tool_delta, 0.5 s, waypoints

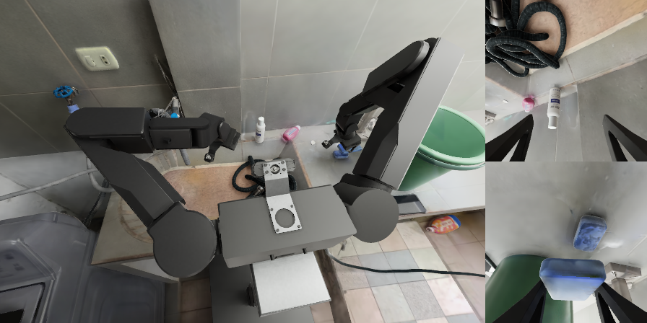R 476 672 569, 42 91 3, -22 7 97, 50. L -61 563 501, 18 91 38, -91 0 42, 75. Base. Camera 781, 0 81 59, 100 0 0

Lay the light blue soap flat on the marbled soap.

R491529511505499513460 L500500500500500500499 B500500500
